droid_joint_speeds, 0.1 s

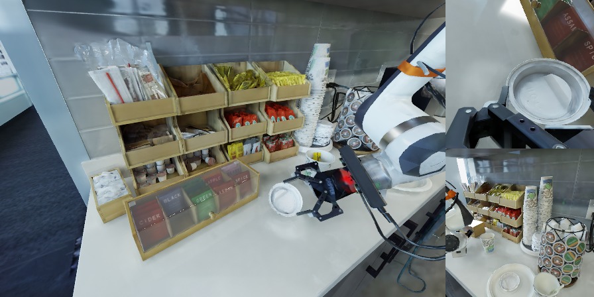R joints 32 16 -34 -150 131 123 -18, 513 86 58, 68 56 -47, 73 -43 54, 87. Camera 378 476 418, 63 -62 -47, -71 -71 -2

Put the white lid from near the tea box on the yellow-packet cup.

[0.10, -0.15, -0.07, -0.03, -0.15, 0.16, -1.56, 0.48]
